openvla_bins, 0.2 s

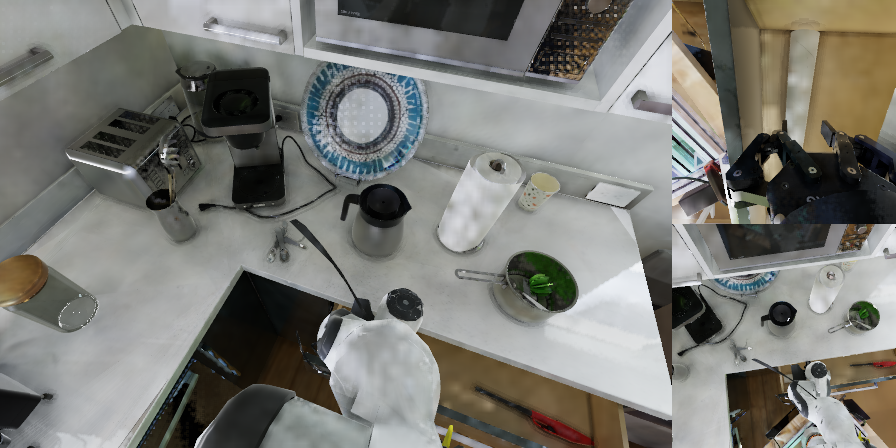R 122 347 850, -1 59 81, 33 -76 56, 55. Camera 815, 0 -59 -81

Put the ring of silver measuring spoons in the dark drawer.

126 103 98 128 126 125 160
